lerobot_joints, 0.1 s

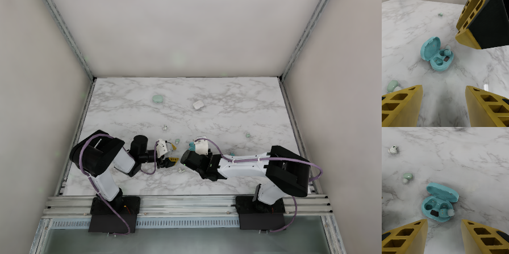R joints 69 87 40 -13 38 48, 220 -48 72, 72 12 -69, 16 -99 -1, 41. L joints -26 101 13 58 44 21, 221 56 50, 24 -91 -35, -97 -26 1, 51. Camera -167 -6 951, 51 -1 -86, -1 -100 1
{"right_j1.pos": 68.5, "right_j2.pos": 87.5, "right_j3.pos": 40.2, "right_j4.pos": -13.5, "right_j5.pos": 37.9, "right_j6.pos": 47.7, "right_grip.pos": 43, "left_j1.pos": -26.0, "left_j2.pos": 100.7, "left_j3.pos": 13.1, "left_j4.pos": 57.9, "left_j5.pos": 44.2, "left_j6.pos": 21.5, "left_grip.pos": 54}

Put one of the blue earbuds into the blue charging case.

{"right_j1.pos": 66.4, "right_j2.pos": 91.4, "right_j3.pos": 38.7, "right_j4.pos": -7.1, "right_j5.pos": 37.0, "right_j6.pos": 45.4, "right_grip.pos": 44, "left_j1.pos": -26.0, "left_j2.pos": 100.7, "left_j3.pos": 13.1, "left_j4.pos": 57.9, "left_j5.pos": 44.2, "left_j6.pos": 21.5, "left_grip.pos": 55}
